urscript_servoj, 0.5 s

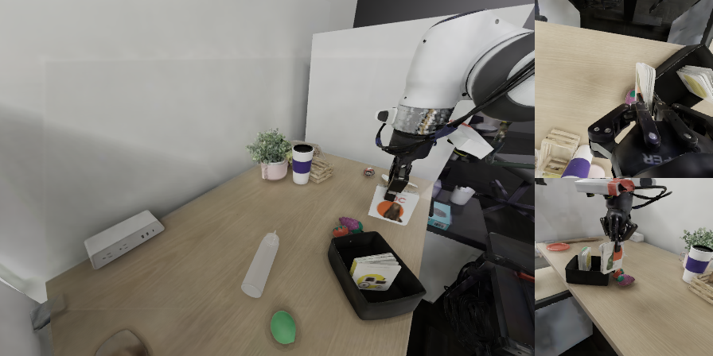R joints 5 -1 0 -137 0 135 -5, 487 38 172, -2 0 -100, -13 99 0, 14. Camera 490 520 468, 54 -65 -53, -78 -63 -3
servoj([0.0847, -0.0121, -0.0080, -2.3856, 0.0041, 2.3627, -0.0810])
rq_move(215)

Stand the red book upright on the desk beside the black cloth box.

servoj([0.0101, -0.0602, -0.0878, -2.4350, -0.0040, 2.3861, -0.1752])
rq_move(254)
